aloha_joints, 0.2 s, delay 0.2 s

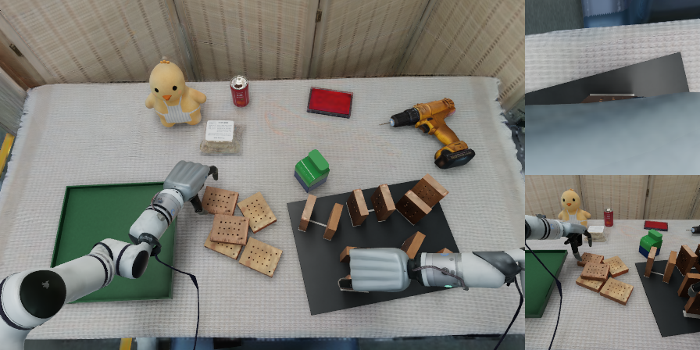R joints 56 -69 -25 -62 -130 76 11, 304 -227 99, -26 3 -97, 11 99 0, 65, tips -21 85 135, -30 139 150, -37 81 95, -41 87 70, -53 92 57. L joints -75 -94 9 -57 35 33 4, 531 118 53, -10 -40 -91, 97 -25 0, 84, tips 0 75 139, 12 149 148, 23 82 97, 37 84 82, 59 86 88. Camera 197 -27 902, 41 1 -91, -3 -100 -2
[-1.306, -1.643, 0.160, -1.003, 0.612, 0.572, 0.078, 0.82, 0.000, 0.075, 0.139, 0.012, 0.149, 0.148, 0.023, 0.082, 0.097, 0.037, 0.084, 0.082, 0.059, 0.086, 0.088, 0.980, -1.211, -0.441, -1.087, -2.263, 1.327, 0.189, 0.63, -0.021, 0.085, 0.135, -0.030, 0.139, 0.150, -0.037, 0.081, 0.095, -0.041, 0.087, 0.070, -0.053, 0.092, 0.057]

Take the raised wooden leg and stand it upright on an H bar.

[-1.273, -1.717, 0.156, -0.897, 0.666, 0.552, 0.038, 0.87, 0.000, 0.076, 0.139, 0.012, 0.149, 0.148, 0.023, 0.082, 0.097, 0.037, 0.084, 0.082, 0.059, 0.086, 0.088, 0.963, -1.243, -0.439, -1.054, -2.261, 1.328, 0.185, 0.20, -0.021, 0.085, 0.135, -0.030, 0.139, 0.150, -0.037, 0.081, 0.095, -0.041, 0.087, 0.070, -0.053, 0.092, 0.057]
